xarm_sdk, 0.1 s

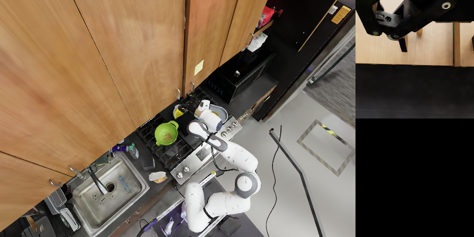R 574 -360 660, 96 6 -26, 6 -100 2, 89. Camera 30 103 1817, 34 -27 -90, -62 -79 0
arm.set_servo_cartesian([573.9, -360.1, 660.3, 175.2, -74.9, 8.4])
arm.set_gripper_position(847)

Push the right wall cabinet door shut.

arm.set_servo_cartesian([587.7, -357.9, 658.1, 179.9, -72.3, 2.9])
arm.set_gripper_position(850)
